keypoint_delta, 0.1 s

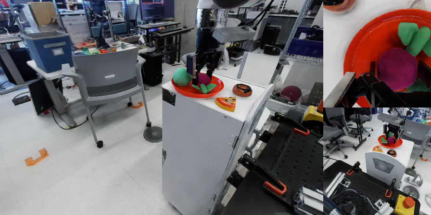R 140 240 510, -1 100 -4, -83 -3 -56, 65. Camera 265, 0 57 82, 100 0 0

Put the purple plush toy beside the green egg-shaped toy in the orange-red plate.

R502498500507499514497503503
